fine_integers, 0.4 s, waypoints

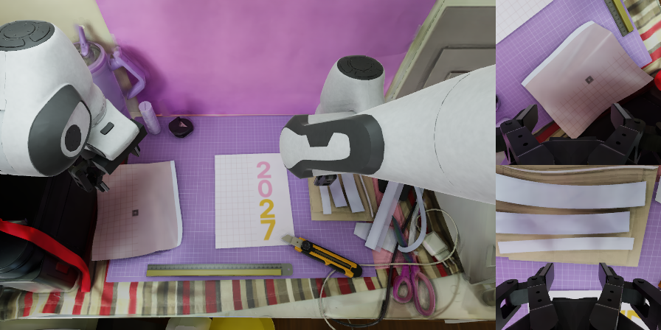R 518 -161 65, -2 1 -100, -100 -9 2, 54. L 449 261 176, 0 0 -100, -87 50 0, 85. Camera 154 2 757, 47 0 -88, 2 -100 1
51811,-16103,6534,23133,-21089,-329,5404,44897,26057,17613,15740,-27156,-59,8485

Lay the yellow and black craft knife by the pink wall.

46286,-16160,6872,29573,-10646,32,5359,44902,26045,17612,15734,-27145,-77,8490
